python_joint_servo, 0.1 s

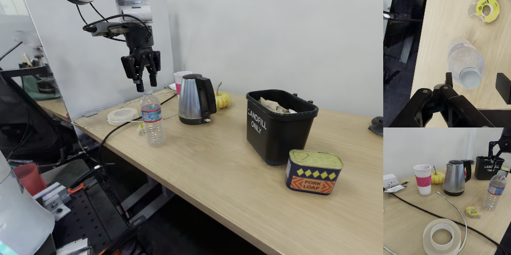R joints 6 -15 10 -149 5 134 82, 399 122 204, -1 1 -100, 94 34 -1, 60. Camera 121 -400 356, 57 67 -47, 74 -67 -6
arm.servo_j([0.112, -0.268, 0.182, -2.600, 0.088, 2.333, 1.431])
arm.gripper.move(0.060)

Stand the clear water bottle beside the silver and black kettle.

arm.servo_j([0.109, -0.271, 0.185, -2.629, 0.080, 2.368, 1.437])
